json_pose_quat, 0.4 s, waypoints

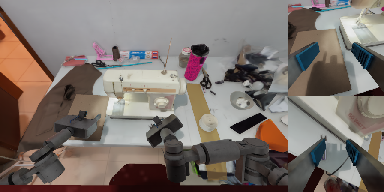R 355 -75 100, 61 2 -80, 48 -81 34, 44. L 396 268 109, 77 -17 -61, -21 -98 1, 69. Base. Camera 59 1 732, 59 0 -81, 0 -100 0
{"right": {"position": [0.355, -0.075, 0.100], "rotation": [0.090, 0.900, 0.296, 0.307], "gripper": 0.044}, "left": {"position": [0.396, 0.268, 0.109], "rotation": [0.050, 0.894, -0.093, 0.436], "gripper": 0.069}, "base": [0.000, 0.000, 0.000]}

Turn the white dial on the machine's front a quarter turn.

{"right": {"position": [0.371, -0.083, 0.128], "rotation": [0.188, 0.804, 0.288, 0.484], "gripper": 0.053}, "left": {"gripper": 0.070}}
